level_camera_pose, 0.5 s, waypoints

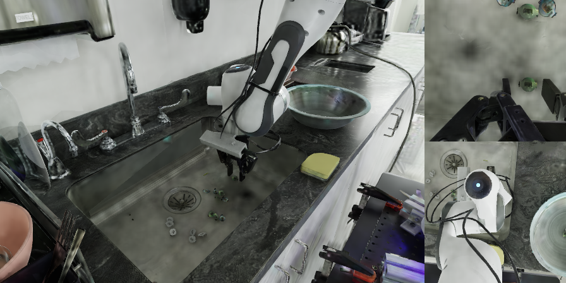R 58 549 695, 0 100 0, -78 0 62, 40. Camera 572, -2 52 86, 100 3 0
R515637424500600500422500562040

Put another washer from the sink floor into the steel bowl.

R514639424500600500422500563040
